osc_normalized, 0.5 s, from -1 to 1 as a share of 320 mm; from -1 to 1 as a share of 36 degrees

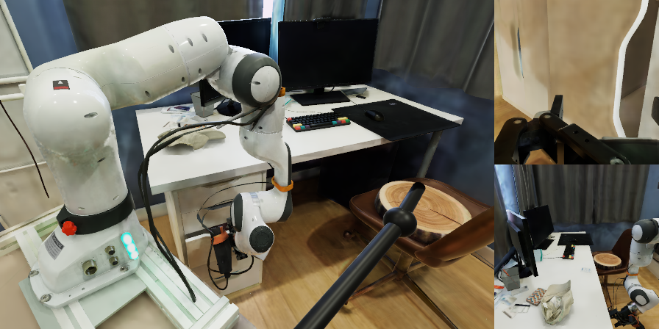R 391 43 -261, 29 67 -69, 28 63 73, 88. Camera -121 -514 523, 62 58 -52, 68 -73 0

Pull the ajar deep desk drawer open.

[0.042, 0.104, -0.128, -0.003, -0.005, -0.005, -1.00]
